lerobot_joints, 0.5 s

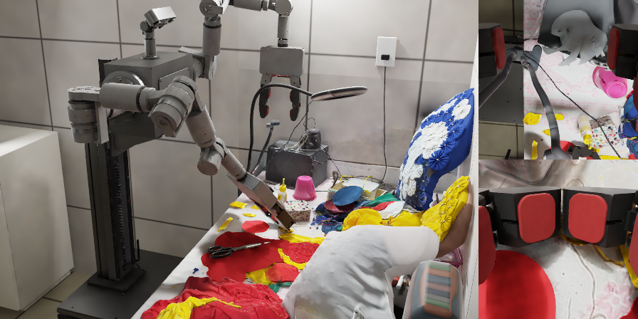R joints 1 86 120 88 -9 -19 -51, 507 5 8, 41 48 -78, 77 -64 1, 1. L joints -79 108 -79 90 -21 83 -84, 354 436 289, -1 -3 -100, 100 3 -1, 106. Camera 939 -1679 890, -32 88 -34, 94 34 0
{"right_j1.pos": 0.7, "right_j2.pos": 86.1, "right_j3.pos": 119.6, "right_j4.pos": 87.7, "right_j5.pos": -9.4, "right_j6.pos": -19.1, "right_j7.pos": -51.2, "right_grip.pos": 1, "left_j1.pos": -78.7, "left_j2.pos": 107.7, "left_j3.pos": -79.2, "left_j4.pos": 90.4, "left_j5.pos": -21.1, "left_j6.pos": 83.0, "left_j7.pos": -83.9, "left_grip.pos": 100}

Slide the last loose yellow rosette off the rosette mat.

{"right_j1.pos": 2.8, "right_j2.pos": 94.0, "right_j3.pos": 117.1, "right_j4.pos": 90.9, "right_j5.pos": 0.4, "right_j6.pos": -26.5, "right_j7.pos": -47.5, "right_grip.pos": 0, "left_j1.pos": -78.7, "left_j2.pos": 107.7, "left_j3.pos": -79.2, "left_j4.pos": 90.4, "left_j5.pos": -21.1, "left_j6.pos": 83.0, "left_j7.pos": -83.9, "left_grip.pos": 100}
